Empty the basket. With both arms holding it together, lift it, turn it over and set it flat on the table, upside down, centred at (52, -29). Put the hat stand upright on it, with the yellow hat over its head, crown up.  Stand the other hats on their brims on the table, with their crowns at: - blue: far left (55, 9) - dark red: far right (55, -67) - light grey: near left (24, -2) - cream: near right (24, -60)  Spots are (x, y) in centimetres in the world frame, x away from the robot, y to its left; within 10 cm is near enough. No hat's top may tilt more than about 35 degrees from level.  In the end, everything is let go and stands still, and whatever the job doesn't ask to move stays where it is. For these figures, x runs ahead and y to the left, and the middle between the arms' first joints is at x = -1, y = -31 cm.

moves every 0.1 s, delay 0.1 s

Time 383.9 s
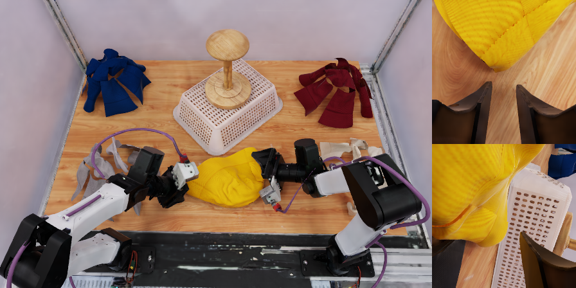C559 R526728367415545527460411522062 L469730339563573526540498409028

R504498498504498513500 L513494513503498498500
R505497496503499510500 L509492512503498498500
R504498496500500505500 L506489511504498497500
R500498494500499503500 L506488511504498497500
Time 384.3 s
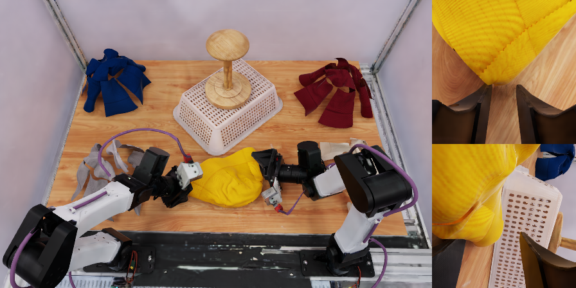C559 R526728367410536526467407516062 L471732340563573526541498409028

R497500493499497503500 L506488510504498497500
R495501492499496502500 L505489509503499498500
R495502492499496502500 L504490508503499498500
R494500493501496502500 L504490507503499498500
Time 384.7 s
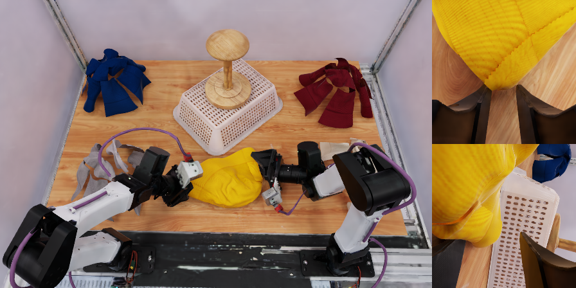C559 R525728367410535525468406515062 L472731341563572528542498409028

R492499494502495502500 L503493505
R491499495502495502500 L501495503
R492498495502495501500 L501496503
R494498496501496501500 L501497502
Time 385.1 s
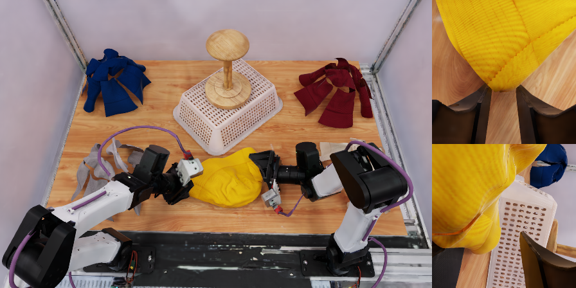C559 R523728365408533522469406513062 L473729342564571530543499410028

R497499496
R498499497
R498500497
R498500497
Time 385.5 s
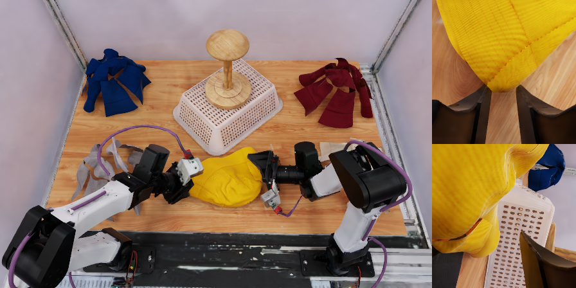C559 R522728365408533521469406512062 L473729343564571530543500410028

R499500497
R499500498
hold
hold
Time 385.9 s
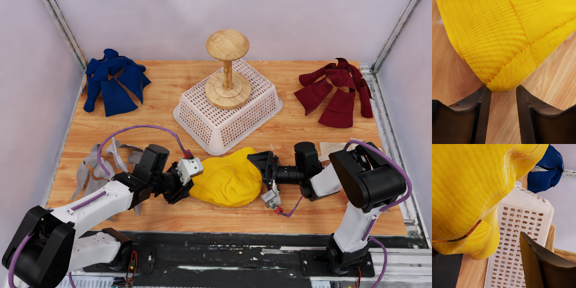C559 R522728365407532520469406512062 L473729343564571530543500410028

hold
hold
R500500500500500500460
R500500500500500500460
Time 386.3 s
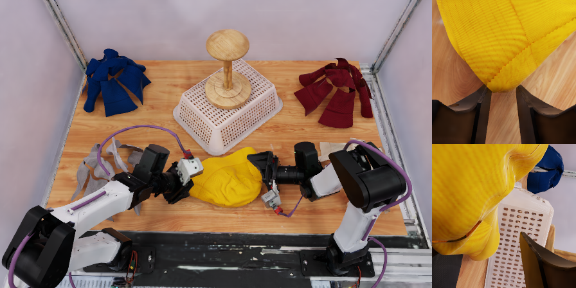C559 R522728364407532519469406512057 L473729343564571530543500410028

R500500501500500500460
R500500501500501500476
R500500501500501500478
R501500500500501500480
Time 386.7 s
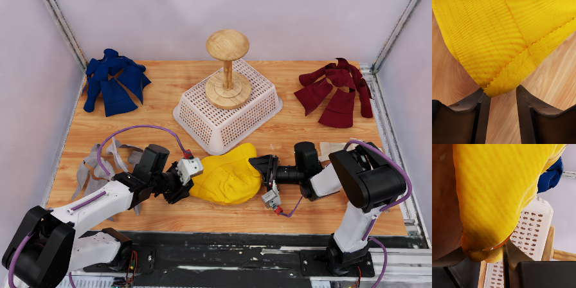C559 R522728364407532519469405511022 L473729343564571530543500410028

R501500500500501500480
R501500500500501500480
hold
hold
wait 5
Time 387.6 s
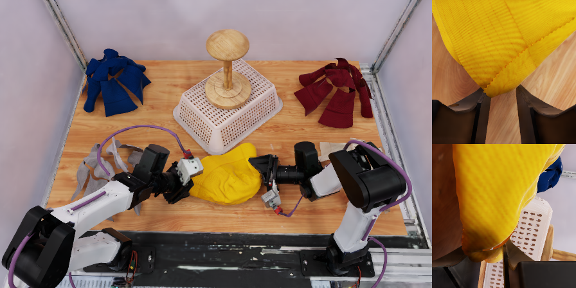C559 R522728365407532519470405511022 L473729343564571530543500410028

hold
hold
hold
hold
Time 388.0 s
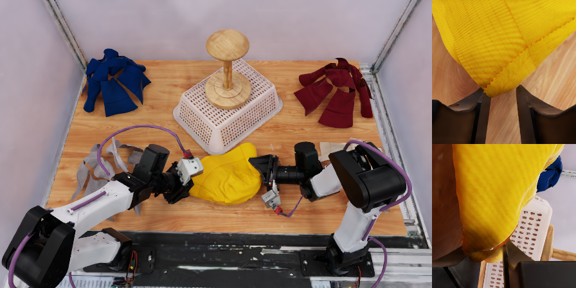C559 R522728364407532520470405511022 L473729343564571530543500410028

hold
L488495494
L476488489
L473475488501500497495
L475468487501499496495
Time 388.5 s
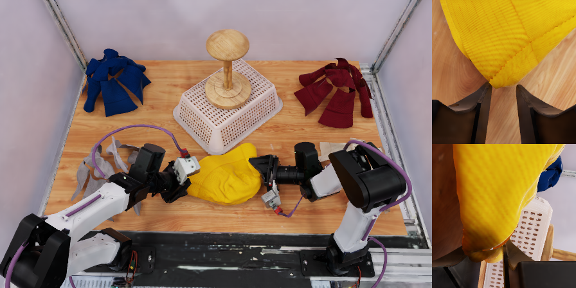C559 R522728364407532520470405511022 L470725343565568534545502411028

L482468485499500495500
L487466485498500494492
L488466486497499494492
L489466487497499493494
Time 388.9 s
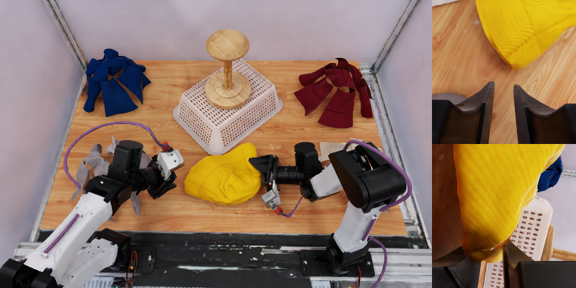C559 R522728364407532520470405511022 L463710343568560542550505413017

L490464488498499492493
L490463489498499491493
L492464489498499491495
L494462490500499489500
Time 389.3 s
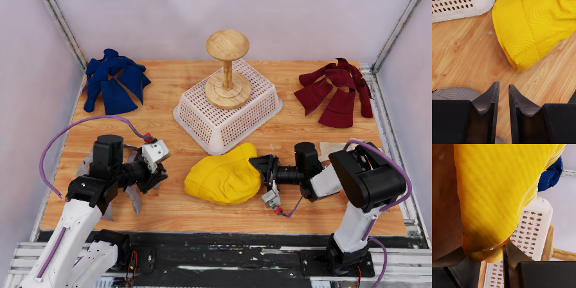C559 R522728364407532520470405511022 L460698344570553548554505416011

L495462491502499488500
L496465492502499488500
L498463493503499486500
L499460494503499485500
